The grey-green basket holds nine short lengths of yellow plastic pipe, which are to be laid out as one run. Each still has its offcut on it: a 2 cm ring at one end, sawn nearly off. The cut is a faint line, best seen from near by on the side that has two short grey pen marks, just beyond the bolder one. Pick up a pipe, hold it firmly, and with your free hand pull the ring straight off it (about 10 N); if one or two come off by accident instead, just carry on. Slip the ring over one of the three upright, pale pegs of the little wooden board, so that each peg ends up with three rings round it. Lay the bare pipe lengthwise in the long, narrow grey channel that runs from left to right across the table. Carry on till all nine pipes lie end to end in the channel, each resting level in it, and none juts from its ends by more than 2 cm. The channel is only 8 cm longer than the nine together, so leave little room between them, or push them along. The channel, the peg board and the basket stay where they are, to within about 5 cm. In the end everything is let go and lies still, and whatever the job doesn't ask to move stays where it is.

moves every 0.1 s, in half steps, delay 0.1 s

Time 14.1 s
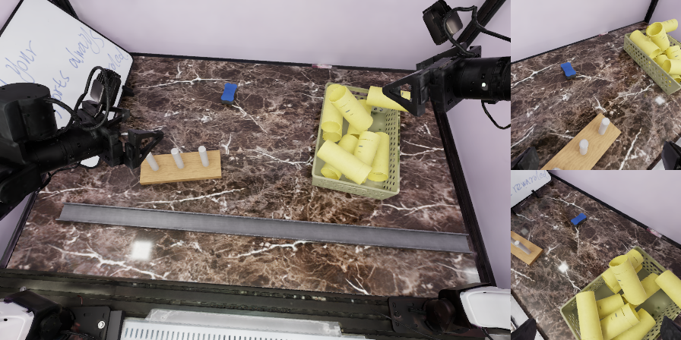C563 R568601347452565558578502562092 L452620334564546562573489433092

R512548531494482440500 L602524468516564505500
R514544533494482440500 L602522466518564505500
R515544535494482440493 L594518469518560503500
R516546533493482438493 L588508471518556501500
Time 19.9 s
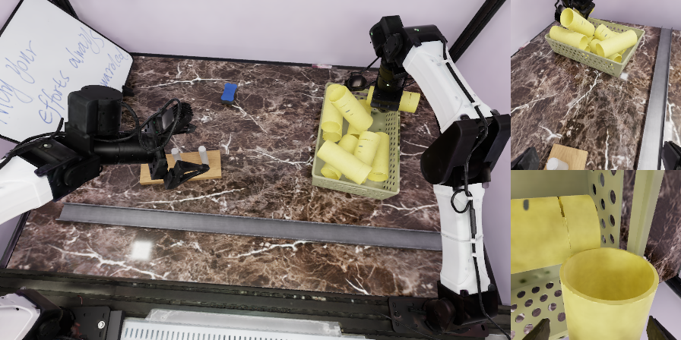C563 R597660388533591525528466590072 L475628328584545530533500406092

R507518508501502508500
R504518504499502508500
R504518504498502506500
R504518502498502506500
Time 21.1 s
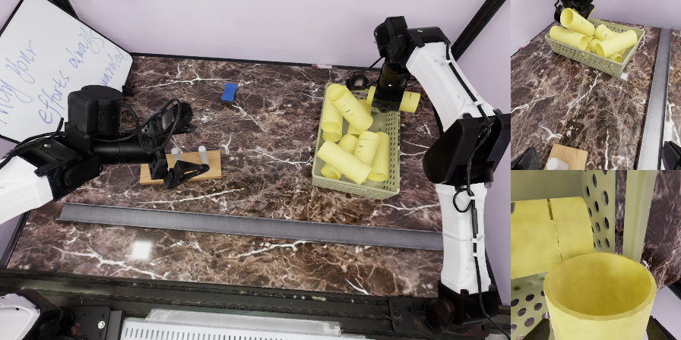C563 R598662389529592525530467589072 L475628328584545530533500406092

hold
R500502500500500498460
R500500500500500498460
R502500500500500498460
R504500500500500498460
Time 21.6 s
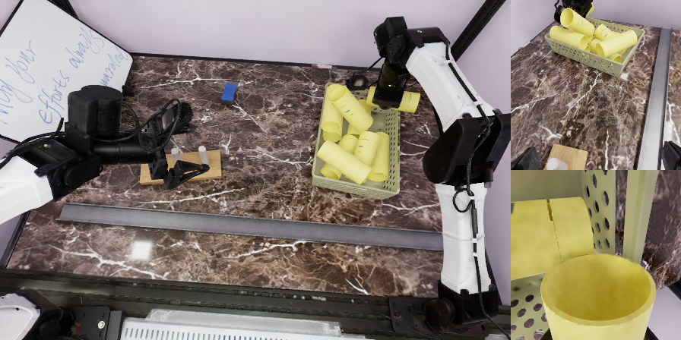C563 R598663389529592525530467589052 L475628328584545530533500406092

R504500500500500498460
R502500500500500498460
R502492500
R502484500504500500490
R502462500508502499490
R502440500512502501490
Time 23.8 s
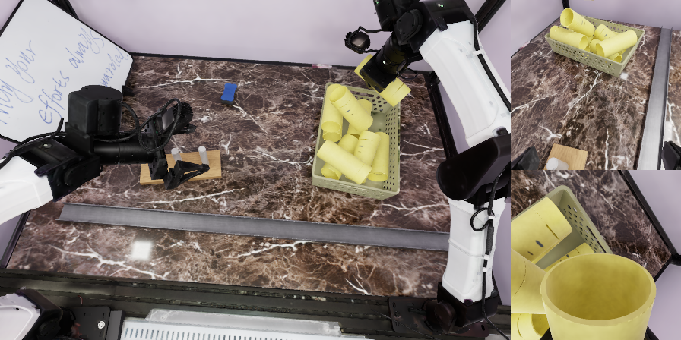C563 R576632381511589543574463556052 L475628328584545530533500406092

R407464457498534554490
R407478457492534555490
R405484457488532555490
R403482457486532557490
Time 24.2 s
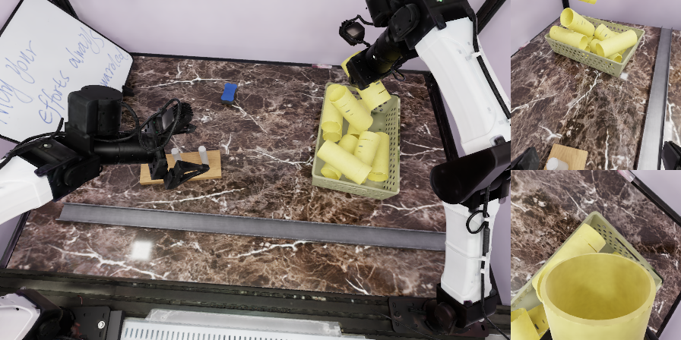C563 R564630375499592540588482544052 L475628328584545530533500406092

R401478459486532557490
R401478461484532557490 L502502498504500502500
R399478461482532555490 L504504498508498503500
R399478459478532554490 L510510495521496509500
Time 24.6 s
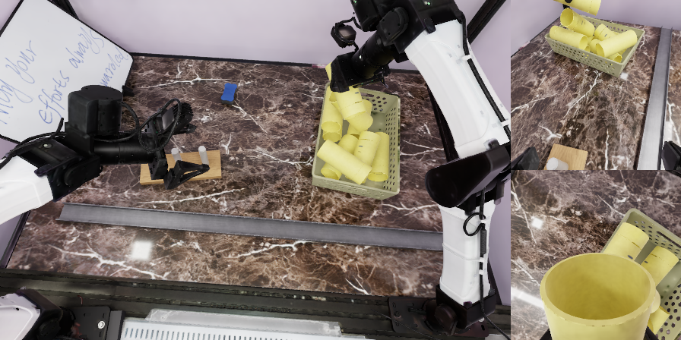C563 R552631370483593534595506530052 L476628328584545530533500406092

R399480459476530554490 L514516495531494512500
R397482459474532552490 L518524493543490515500
R399484457474532550490 L516526495553488516500
R397496459473534546490 L514522499559486516500
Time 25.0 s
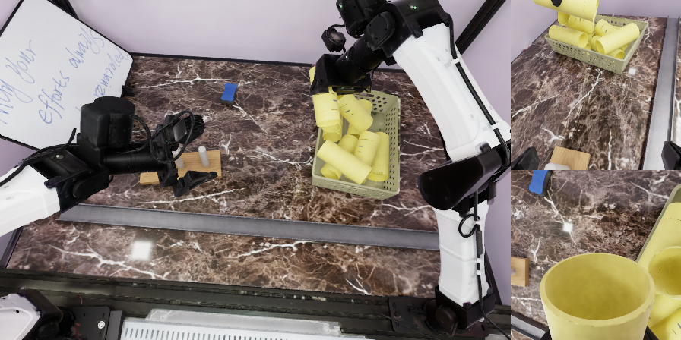C563 R540631365470592526595528513052 L480632325580547536534514407092

R397504461471534544490 L513514507565484515500
R399500463473538540490 L513508511567482515500
R399490467477540538490 L513502513567482513500
R422480478486530531490 L503494516553484508500
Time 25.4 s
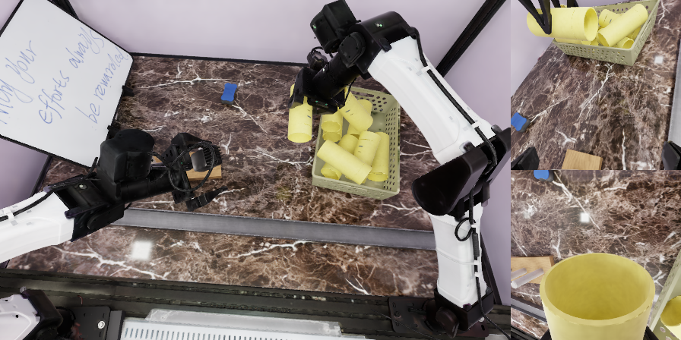C563 R527640359463591516592539491052 L484637322575543550533540415092

R424488475482530529490 L501498518551484510500
R424494475480532528490 L503510518551482512500
R436488481484526525490 L503516512543486511500
R428498475480524526490 L503520512543486513500
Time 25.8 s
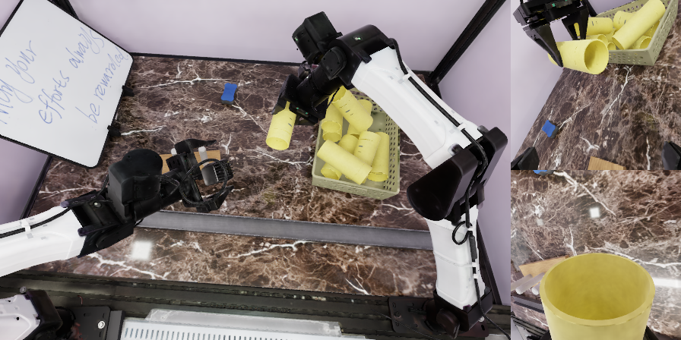C563 R519643355458590513586544473052 L487637322571535561534559427092

R428506475480524524490 L495508518543486511500
R430512477478524522490 L497500518543486509500
R434518477477522520490 L497502516539488507500
R442514480481518517490 L493500517533488508500
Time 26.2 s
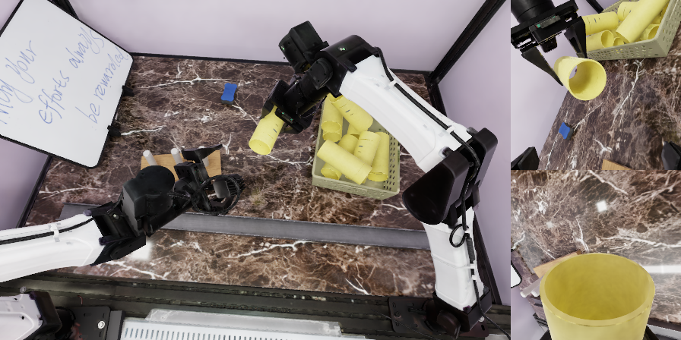C563 R511646352454588510579546459052 L489639323568528568532572438092

R451508482483514517490 L491498515529490506500
R457500485487512517490 L489498511524490504500
R459498487489510515490 L489500509522492504500
R465496487493506513490 L488506505516494505500
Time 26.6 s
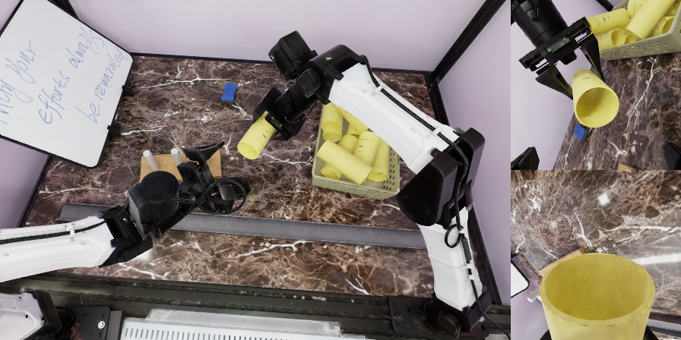C563 R507650351452588508574545450052 L490638325565521573532579448092

R465494487493504513490 L488508505514494505500
R465494487493504513490 L490508503514494503500
R465496487493504513490 L490510503514494505500
R467496486493502513490 L490512501512496503500
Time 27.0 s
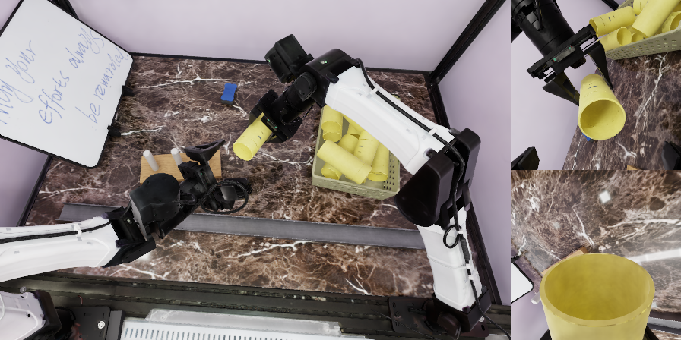C563 R505650350451587508571545446052 L490638326564519575532582452092

R471494486495500512490 L488510501508496503500
R475492488497498510490 L486506499506496502500
R477490490497498510490 L486508499504496502500
R479484489499498510490 L486508499
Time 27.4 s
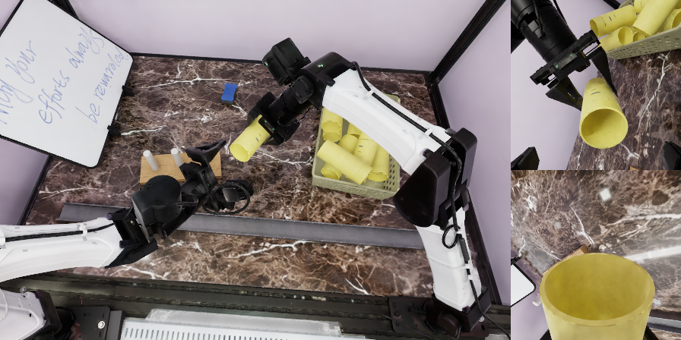C563 R504652350451587507570544444052 L490638326563517575531583454092

R479484489499496510490 L488508499
R481486491499496508490 L492504501
R487488493500496506490
R494490496
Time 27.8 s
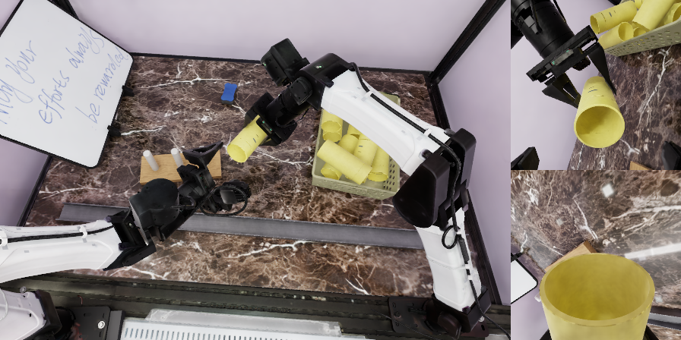C563 R502651348448585505570546445052 L489639326562516576532584456092

R498490502
R500492502
R502494502 L500504500
R502494502
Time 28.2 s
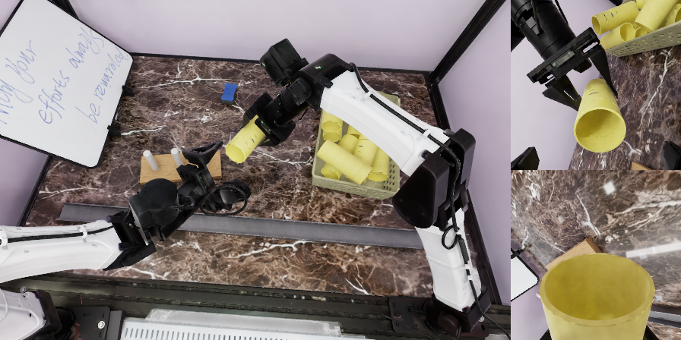C563 R501651348447585505569547445052 L489639326562516576532584456092

R502494502
R502494502
R502494502
R502494502
R502494502
R502494502
R502494502
R502494502
R502494502 L502504504
R502494502 L503504510
R502494502 L507506520500502500500
R502494502 L512502527
R502494502 L519496535
R502494502 L523482538506504494500
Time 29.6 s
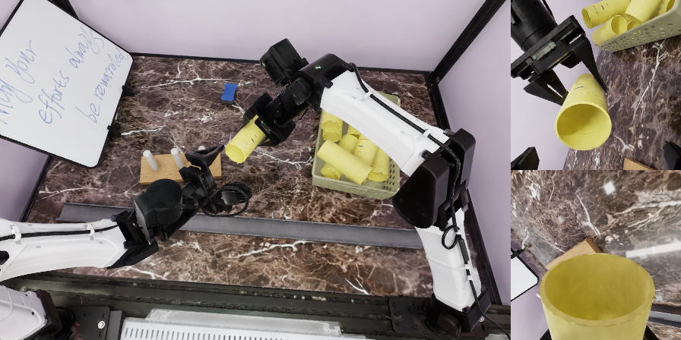C563 R501651348447585505569547445052 L489645327561521576528584454092

R502494502 L525470536507506491500
R500494502 L522466526509506491500
R500494502 L522466522509504491500
R500496502 L522466520509504489500
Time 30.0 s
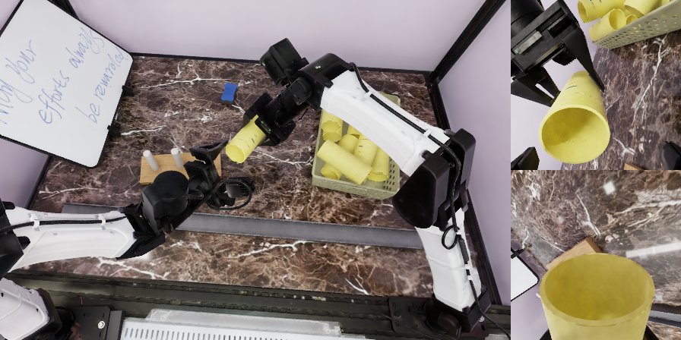C563 R501650348447585505569547445052 L491646331562522576528584453092

L522466524507504489500
L520464523507504489500
L518464523507504491500
L518466521507504491500
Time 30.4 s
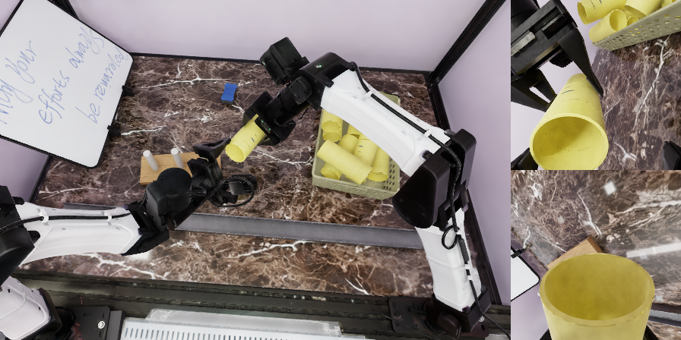C563 R501650348447585505569547445052 L492646333562521575528584453092

L515468519507502491500
L513470515507502491500
L511468513507502491500
L511464511507502491500
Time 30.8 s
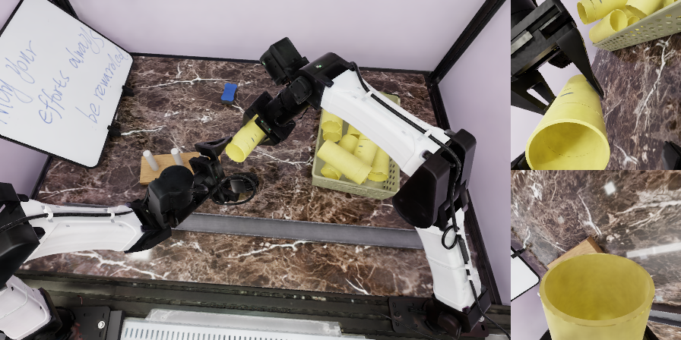C563 R501650348447585505569547445052 L493647333562521575528584453092

L511464511507502491500
L511464511507502491500
L509466511507502491500
L507476508506502494500
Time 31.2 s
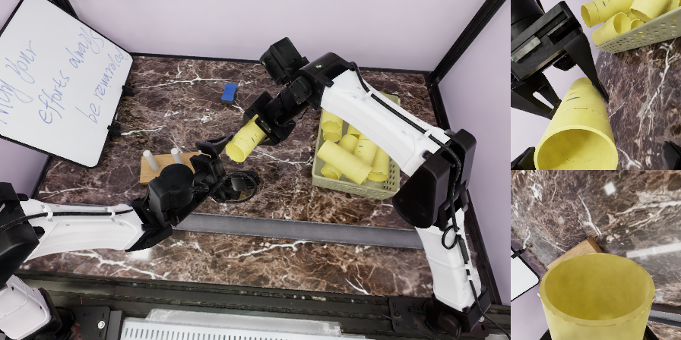C563 R501650349447585506569547445052 L494644335563518575530584455092

L502488502
L502496500
hold
hold
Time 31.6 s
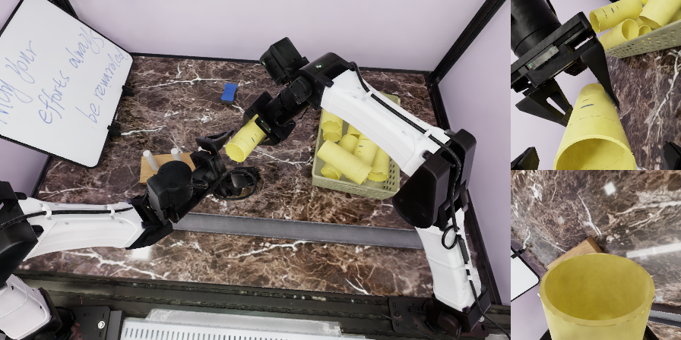C563 R501650349447585506569547445052 L494642335564516575531584456092

hold
L500500500500500502460
L500502500500500502460
L500500500500500502460
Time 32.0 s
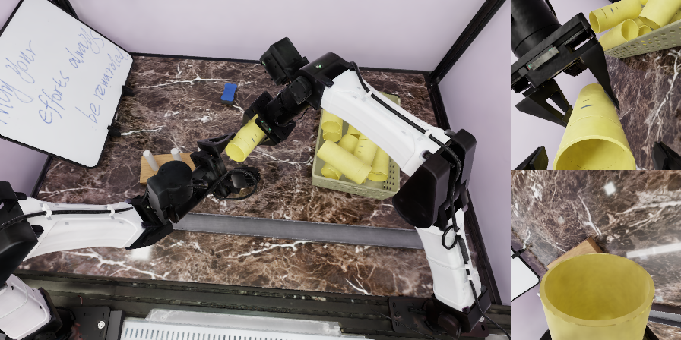C563 R501650348447585506569547445052 L494642335564516575531584456054

L500504498498500502460
L500504498498500502460
L500504498498500502460
L500504498498500502460
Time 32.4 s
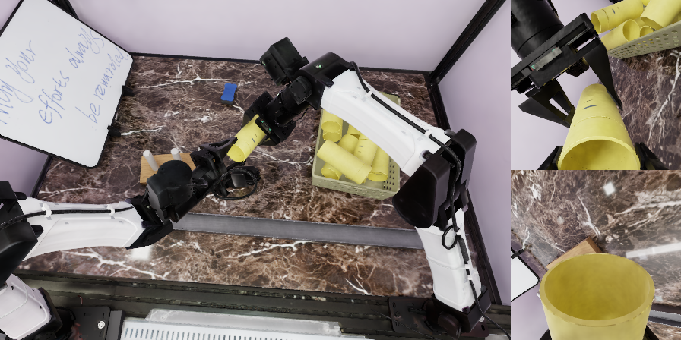C563 R501650348448585505570546445052 L494642335564515575531584456051

R500500502 L495504492
R502502504 L493502486
R505502510 L484498475
R505504514 L475496464
R507506518 L466492448
R514510525 L461492439
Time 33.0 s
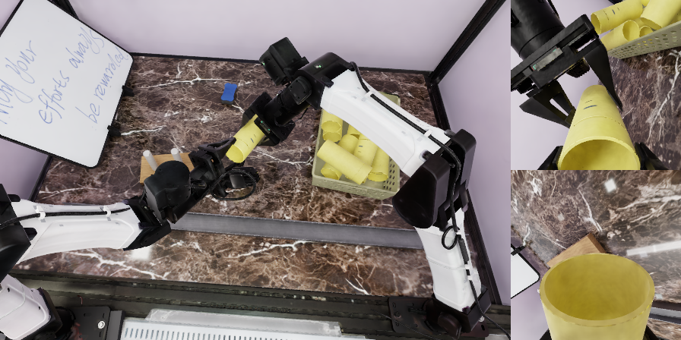C563 R499649346445584503570548446052 L492640333564515575531585457051

R527520540502504496490 L461496433
R538530559506506494490 L459500431
R547540569511504489490 L453510439486496505490
R538548555509498487490 L449512456480492505490
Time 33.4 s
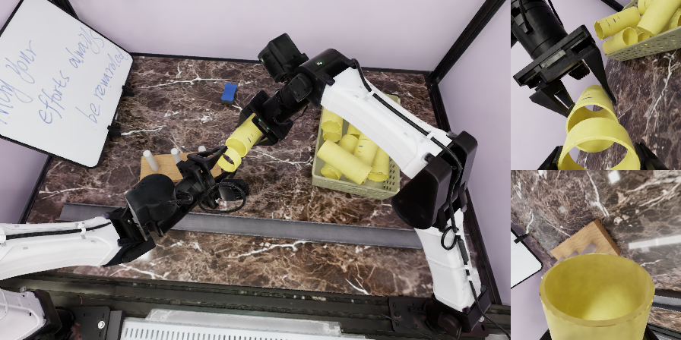C563 R502645350444582506568550446052 L488637324565515574529585456051

R507556508509478485490 L441512482471488508490
R484556475509462485490 L434524497461486511490
R479558453511452483490 L427538511449484518490
R476556448513446481490 L424542524441482520490
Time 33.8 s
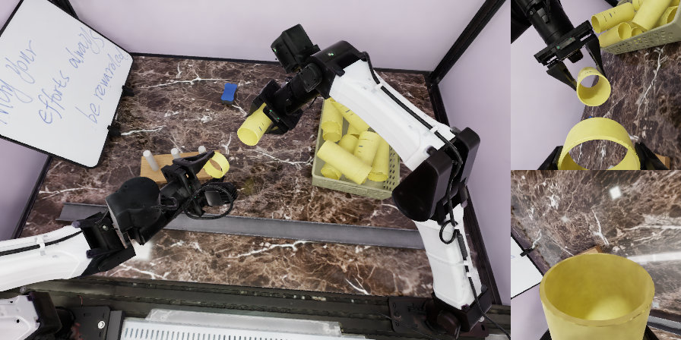C563 R504647353446584507574552456052 L480635323561527575529580448051

R478556445515442481490 L430534525439482520490
R480556445514442479490 L431534517437484519490
R482558445514442479490 L431540511435486519490
R484558447516442479490 L428546507433488519490
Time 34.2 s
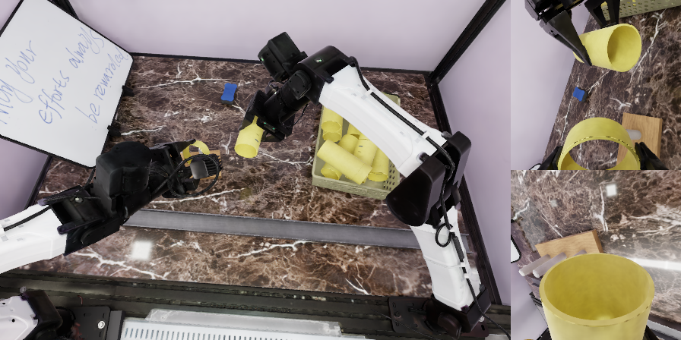C563 R500648346449586503584551482052 L470635330550549571529568433051

R484558447516440479490 L426548505433488519490
R486558447516440479490 L430558505431488519490
R486558447516440479490 L432570501429488521490
R486560447516442477490 L432572499429488521490
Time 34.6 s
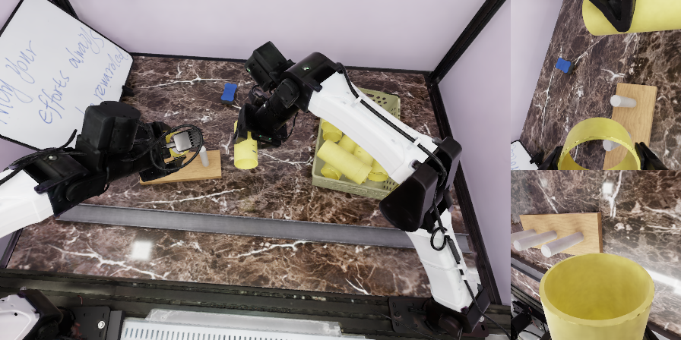C563 R497649340453588500588546510052 L460637337540570559530551420051

R486558447516442477490 L432570497431488519490
R486558447516442477490 L429564495433488519490
R488558447516440477490 L429562495433488517490
R488556449516442477490 L431558493433488519490
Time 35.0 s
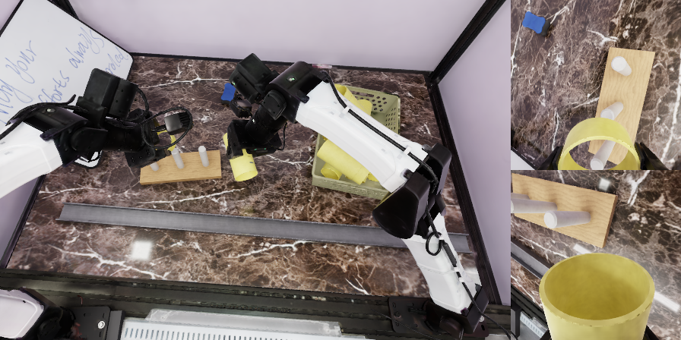C563 R494651333459591498585539537052 L450643342529587540535530411051

R488556451516442477490 L435556489437490517490
R488556451516442477490 L441552484439492517490
R490556449516442477490 L452544475449496512490
R492556448516442477490 L464532473457498509490
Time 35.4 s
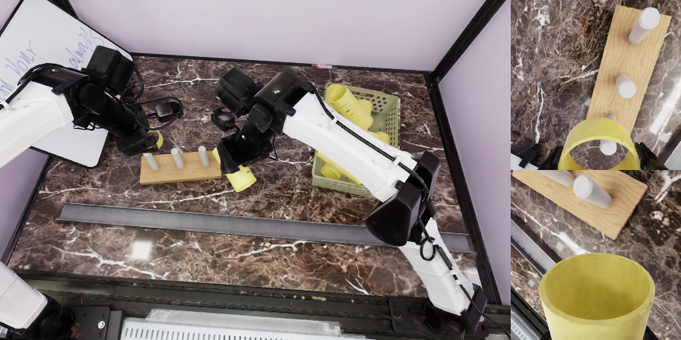C563 R491652327465594498574529561052 L441649347520596521540511409051

R492556448516442477490 L477524466468500506490
R492556450518440477490 L490516467478502504490
R492558450518442475490 L496512470484502501490
R494560450518442475490 L496512474486502501490
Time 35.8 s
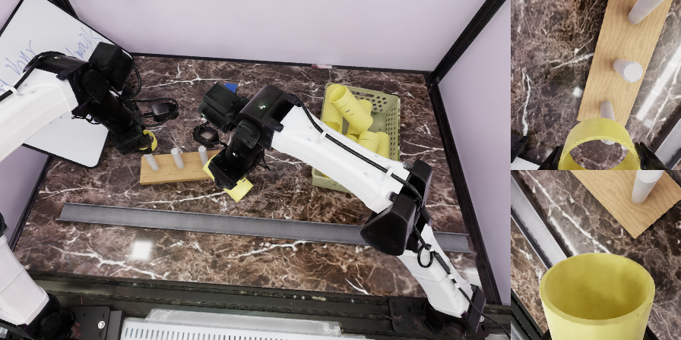C563 R488653321469595500556518581052 L438651346517598513540505409051

R494560450518442473490 L498512478488502501490
R494562450518442473490 L499510480490502501490
R496566450516442471490 L499510484490500501490
R496566452516444473490 L499510488492500501490
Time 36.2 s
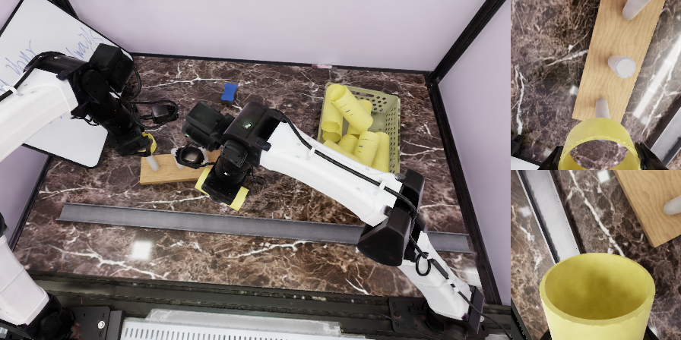C563 R485655314474597504534506594052 L438651344517598510540502408051

R502560466510458475490 L499508492
R506560471508468477490 L500504496
R508564477504476478490
R510568477502480476490
